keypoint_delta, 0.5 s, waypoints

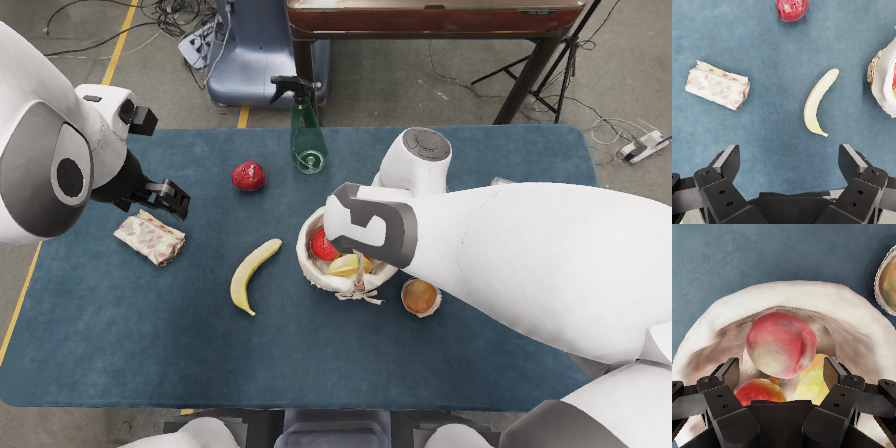R 50 751 293, -19 98 -3, 35 4 -93, 74. L -296 513 248, -1 100 5, 99 1 -17, 85. Camera 852, -3 92 39, 100 3 0

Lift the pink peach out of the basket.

R489523497516502512522503504 L500500500
